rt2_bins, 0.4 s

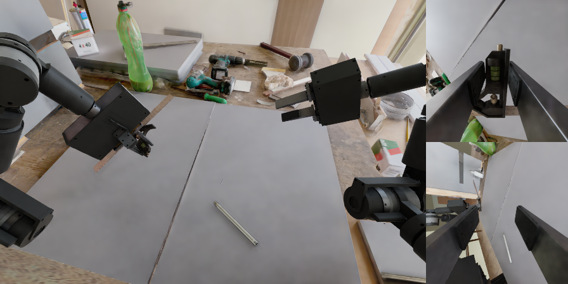R 552 -217 199, 25 84 -47, 11 -51 -85, 49. L 526 155 125, 20 -36 -91, -53 74 -41, 27. Base. Head -5 45. Camera 152 -6 526, 68 -5 -73, -7 -100 -1

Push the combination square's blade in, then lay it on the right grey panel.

0 129 148 154 157 132 129 111 150 71 167 53 147 193 255 128 128 128 128 128
